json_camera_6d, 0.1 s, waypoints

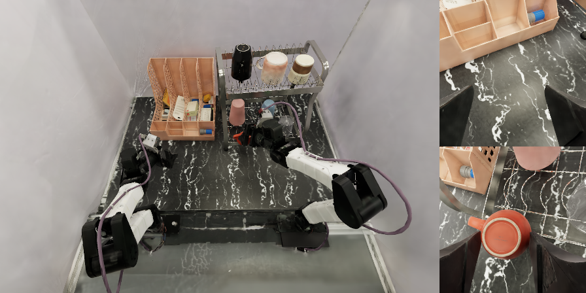R 122 -46 850, -43 -42 80, 90 -10 43, 59. L -239 19 852, 44 -59 67, 90 33 -30, 89. Camera 849, -3 -51 -86
{"right": {"position": [0.122, -0.046, 0.850], "rotation": [0.099, -0.903, -0.419, 0.899, -0.099, 0.427], "gripper": 0.059}, "left": {"position": [-0.239, 0.019, 0.852], "rotation": [0.043, -0.734, -0.678, 0.895, 0.329, -0.300], "gripper": 0.089}}

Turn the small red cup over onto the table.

{"right": {"position": [0.106, -0.036, 0.812], "rotation": [0.358, -0.864, -0.354, 0.785, 0.073, 0.615], "gripper": 0.018}, "left": {"position": [-0.204, 0.021, 0.813], "rotation": [0.085, -0.674, -0.734, 0.756, 0.524, -0.393], "gripper": 0.089}}
